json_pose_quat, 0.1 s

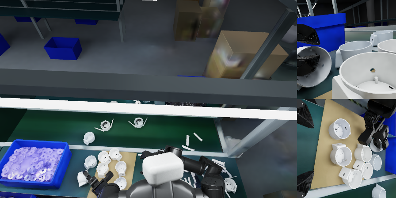R 272 103 166, -2 66 -75, 100 2 -2, 92. L 256 536 73, 59 74 -33, -32 -16 -93, 22. Camera -71 73 1383, 63 -4 -77, -3 -100 2
{"right": {"position": [0.272, 0.103, 0.166], "rotation": [0.258, -0.659, -0.664, -0.242], "gripper": 0.092}, "left": {"position": [0.256, 0.536, 0.073], "rotation": [0.559, -0.747, 0.326, -0.149], "gripper": 0.022}}

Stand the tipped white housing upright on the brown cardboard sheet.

{"right": {"position": [0.272, 0.103, 0.165], "rotation": [0.258, -0.659, -0.664, -0.241]}, "left": {"position": [0.259, 0.540, 0.073], "rotation": [0.561, -0.746, 0.326, -0.149], "gripper": 0.000}}
